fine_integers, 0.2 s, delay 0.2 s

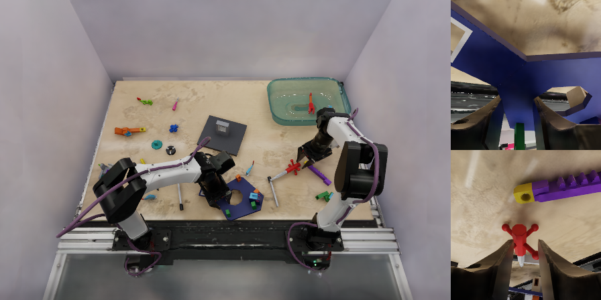R 287 -296 54, -4 5 -100, -87 -50 1, 32. L 124 20 48, -6 -20 -98, 46 -87 15, 34. Camera -155 12 954, 48 0 -87, 0 -100 0
28702,-29573,5389,-27010,15573,978,3179,12439,1962,4848,28742,6958,-1609,3360

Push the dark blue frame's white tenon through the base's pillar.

28840,-28974,3673,-26313,15315,2447,3226,12438,1963,4848,28742,6958,-1609,0
